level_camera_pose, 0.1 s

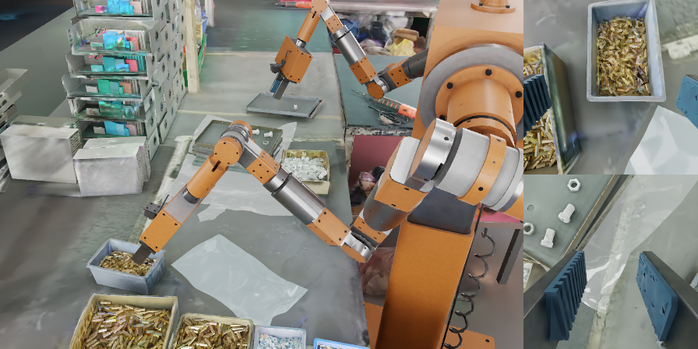R 44 588 1362, -42 90 -9, -21 -1 98, 35. L -226 638 713, -58 81 9, 30 11 95, 88. Camera 760, 0 55 83, 100 0 0
R511647590458590491479499598035 L443660428442581509530511595088

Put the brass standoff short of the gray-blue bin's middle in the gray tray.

R518645596457590497493500600038 L434659430456589509529505596088
